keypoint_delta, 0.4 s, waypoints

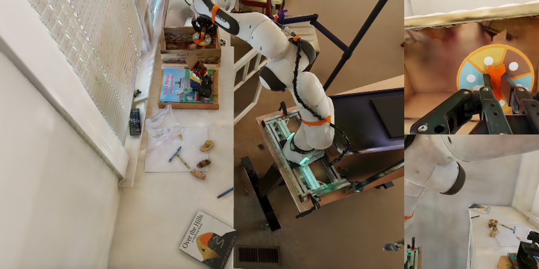R -3 957 1066, -16 99 0, 98 16 -8, 19. Camera 1080, 0 89 46, 100 0 0

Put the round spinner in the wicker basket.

R493559497517501502479496506
